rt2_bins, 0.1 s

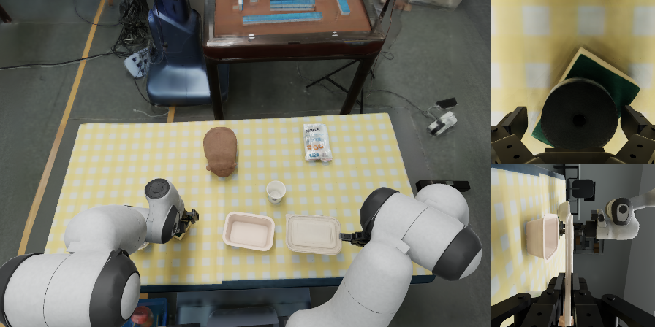R 293 -387 133, 20 98 -7, 2 7 100, 6. L 416 184 41, 0 0 -100, 3 100 0, 85. Camera 79 -49 1147, 45 -2 -89, -7 -100 -1

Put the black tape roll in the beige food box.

0 128 128 128 128 128 128 255 128 128 128 128 128 128 1
